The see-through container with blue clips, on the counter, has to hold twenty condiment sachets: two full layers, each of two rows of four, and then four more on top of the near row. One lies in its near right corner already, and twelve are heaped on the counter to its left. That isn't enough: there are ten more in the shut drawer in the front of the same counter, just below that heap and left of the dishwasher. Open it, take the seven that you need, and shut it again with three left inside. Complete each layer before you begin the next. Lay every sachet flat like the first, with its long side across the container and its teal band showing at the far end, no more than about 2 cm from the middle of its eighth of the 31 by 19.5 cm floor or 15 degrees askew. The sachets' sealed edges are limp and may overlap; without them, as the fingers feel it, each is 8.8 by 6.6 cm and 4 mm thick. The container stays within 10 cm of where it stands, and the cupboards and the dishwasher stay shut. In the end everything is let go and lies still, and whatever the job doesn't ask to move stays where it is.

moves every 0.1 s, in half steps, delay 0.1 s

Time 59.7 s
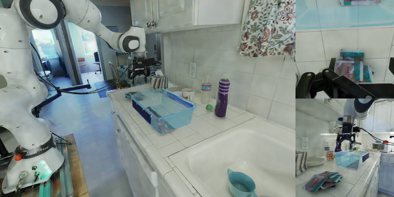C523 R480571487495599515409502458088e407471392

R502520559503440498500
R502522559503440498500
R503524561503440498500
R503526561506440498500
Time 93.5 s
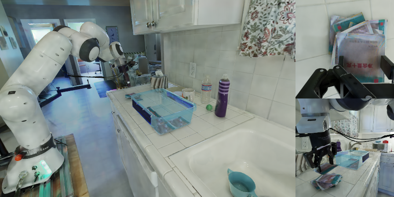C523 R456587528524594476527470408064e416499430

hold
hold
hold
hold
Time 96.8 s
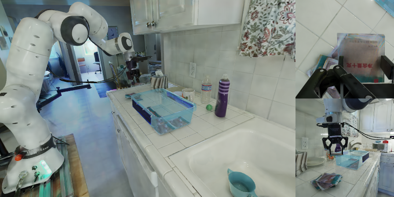C523 R473576505515597484451493413064e415482410

R520484420512556492490
R520488420512556492490
R521492422510556493490
R520496420510556493490
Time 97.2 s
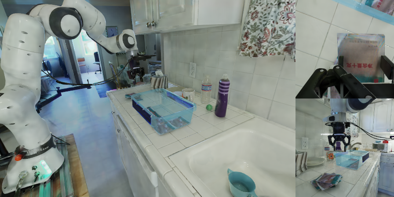C523 R479572496513598486429500429064e412478404

R521500422510556493490
R520502423510556493490
R520504423509556496490
R519506421509556496490
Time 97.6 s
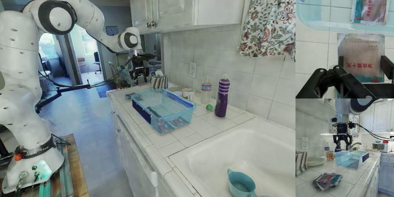C523 R485571486511599489412504452064e410475400

R520508423509556496490
R518508424508556497490
R516508425508556497490
R516510425508556497490
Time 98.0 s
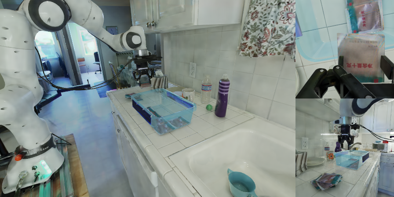C523 R491571477508599492403506478064e408473396

R516510425506556498490
R516510425506556498490
R518510427504556499490
R516510428504558499490
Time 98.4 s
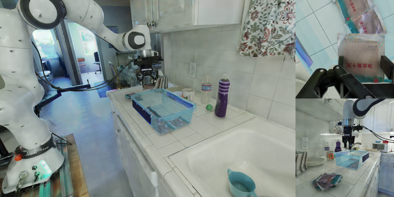C523 R497571467506600495400507506064e407471393

R517512430504558499490
R515512431506556501490
R515512431506556501490
R515512431504556502490
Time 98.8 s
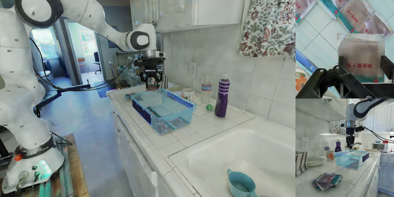C523 R503571458504600497406505534064e407471391

R515512431504558502490
R514512432502558503490
R515512434502556503490
R515512434502556503490
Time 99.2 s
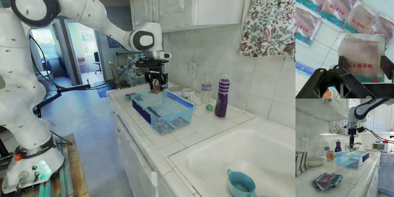C523 R508571448502600500419502559064e408471389

R519514436503556505490
R520516438502558506490
R526530443500554507490
R532542451500552510490
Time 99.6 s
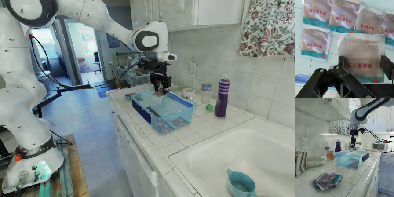C523 R513571438501600502439499579064e409471387

R534568472496536515490
R535590491492522520490
R536606502488510525490
R528588505488506521490
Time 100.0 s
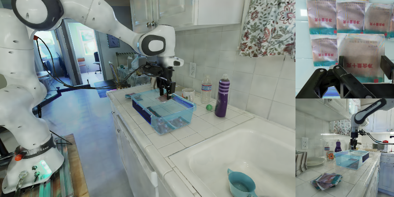C523 R518578433496600502453496588064e415475386

R530590508485504520490
R526586509482502520490
R526584509480500521490
R523580508481500518490
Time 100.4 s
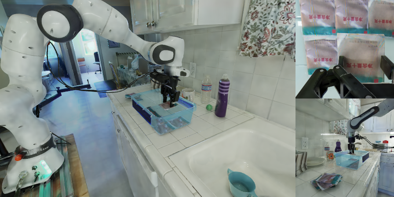C523 R522589434486599499454495589064e427484388

R519560504485502513490
R515552497487502509490
R510544493489502505490
R506540491488502504490
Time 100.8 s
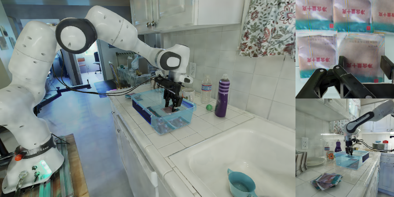C523 R524598437481598496454494589064e434492391

R500538490490502502490
R499536491490502502490
R499536491490502502490
R500536490488502501490
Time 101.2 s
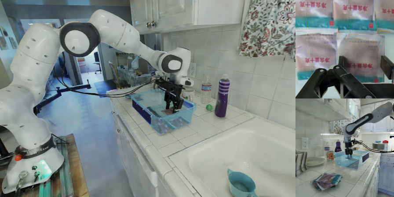C523 R525601437480598496455494589064e436494392

R502536492488502501490
R502534492490502500490
R502528492491502501490
R502522492492502498490
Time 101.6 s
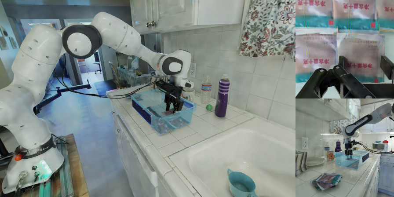C523 R525604437479598495455495589064e437496393

R500518490492502498490
R500518490492502498490
R499518491492502498490
R498516494493500500490
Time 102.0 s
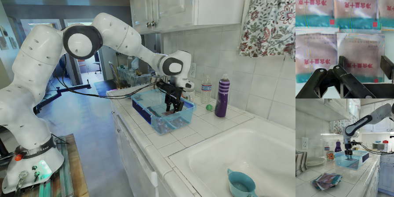C523 R526605436479598494455496589064e437496393

R497512499
R498506501
hold
hold
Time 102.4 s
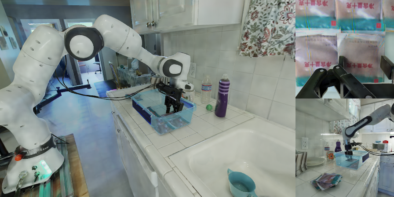C523 R525607436479597491455499589064e438497393

R500496500
hold
hold
hold
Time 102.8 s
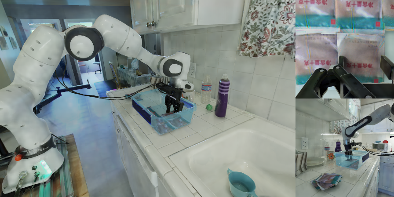C523 R526606436480598491455499589064e438497393

R498500497
hold
hold
hold
hold
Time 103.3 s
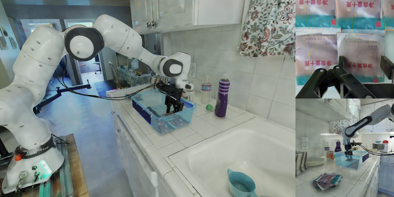C523 R526607436480597491455499589064e438497393

hold
hold
hold
R500498500500500500514
R500498500500500500508
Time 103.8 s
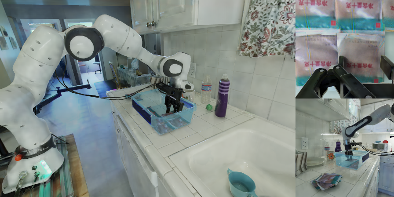C523 R525607436479597491455498589064e438497393

R500498500500500500508
hold
hold
hold
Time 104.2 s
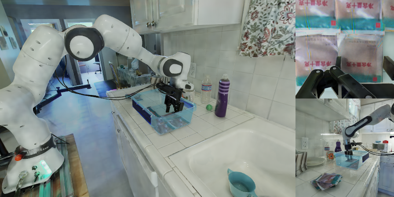C523 R525606436479597491455498589072e438497393

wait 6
R497482499
R496466498
R488422494504500492500
R479384488509500484500
R463354485516500477500
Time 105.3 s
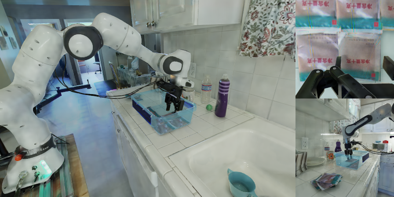C523 R526601436481598492455499589072e436495392

R448340480518500470500
R429364493518490473516
R417394506516482477516
R417438524511468485513
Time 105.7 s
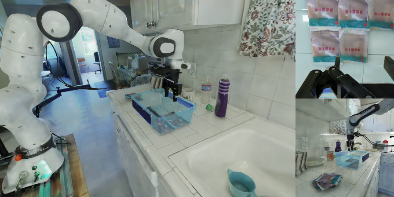C523 R524578436494600498453499588079e424481388

R425472532509458492500
R439494538507450495500
R448504541508448497500
R456506545508446497500
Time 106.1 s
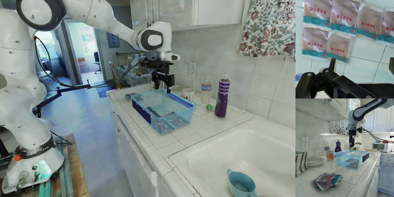C523 R514571441498600499435499576088e413474387

R459504546505446497500
R460502547505446497500
R460500547505446497500
R460500547504444495500
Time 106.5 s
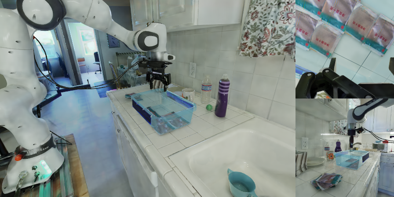C523 R508572449497600500416498554088e412473388

R460500545504444495500
R460500545501444494500
R462500543501444494500
R464500542501444494500
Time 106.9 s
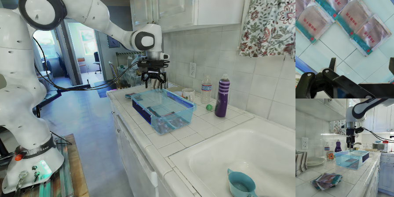C523 R503572457497600500404497528088e411473390

R465500541501444494500
R465500541501444494500
R465502541501444494500
R465502541499444496500
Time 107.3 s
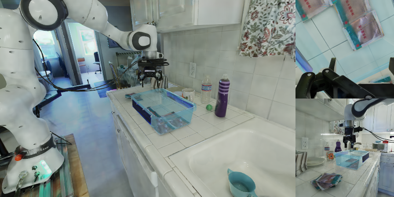C523 R497572465497600500400497500088e410472391

R466504543499444496500
R465504544499442496500
R466506546499442496500
R466508546499442498500
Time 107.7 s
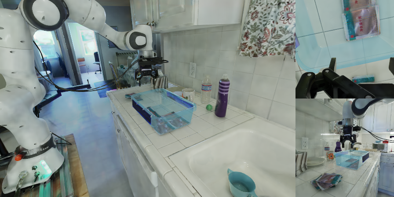C523 R492571472499600499404498472088e409472393

R466508546499444498500
R467508547500444500500
R470506548500444500500
R472506551500444500500
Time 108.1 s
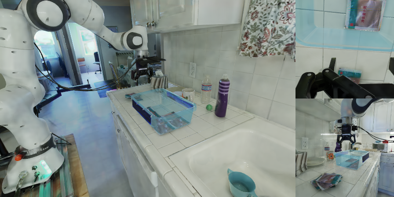C523 R486571479500600498416499446088e409473395

R473506553500442500500
R473508555500442500500
R474510557499442503500
R474514557499444503500
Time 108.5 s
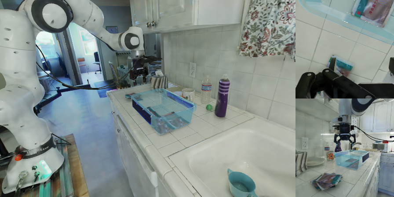C523 R481572486501600497435498424088e410474397

R475518559499444503500
R477522558501444502500
R477524558501444502500
R477528558499442503500
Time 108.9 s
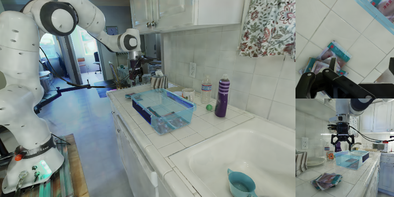C523 R476574494501600496459497409088e412476399

R478530556499442503500
R478534556501442504500
R478536556501444504500
R477538555501444504500
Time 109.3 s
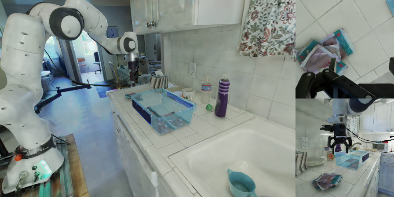C523 R472578500501600496487496401088e415479402

R478538556501444504500
R477538558501442504500
R477536558501442504500
R475536556501442504500
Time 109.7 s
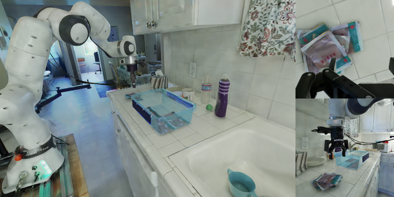C523 R468583507502600495516495401088e418483406

R474538557501444504500
R474538557501444504500
R474540557498444504500
R476546553499444506500
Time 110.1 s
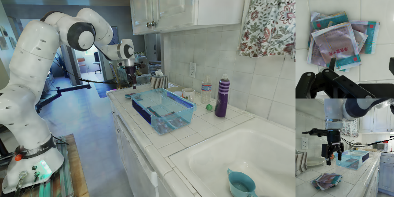C523 R464588514502600495543495410088e421487410

R478550549499448506500
R486544539501462504500
R491542528501476504500
R495540521502488503500
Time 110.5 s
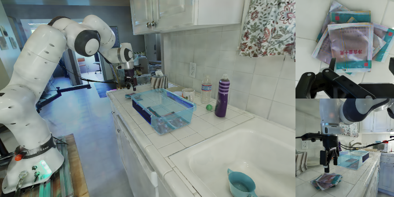C523 R461594519502600494563494422088e424492414

R495536518501492502500
R495534518
R496530519
R496528519
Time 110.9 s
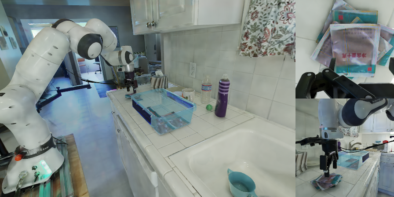C523 R461598519501600493565494424088e426495415

R499528520
R501528519
R501526519
R501520519
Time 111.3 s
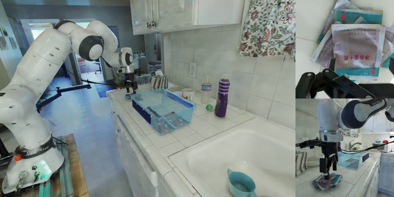C523 R460601519501600492566494425088e426496416

R501516519
R501512519
R501510516
R501510516
R501510516
